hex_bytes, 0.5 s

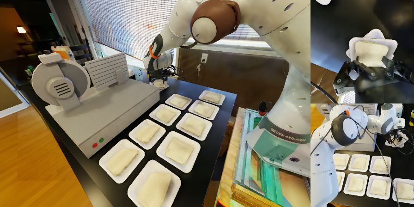R 10 439 861, 0 97 23, -100 1 -7, 83. Camera 473, -2 59 80, 100 4 0

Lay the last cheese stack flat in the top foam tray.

7F98097FF800800800113
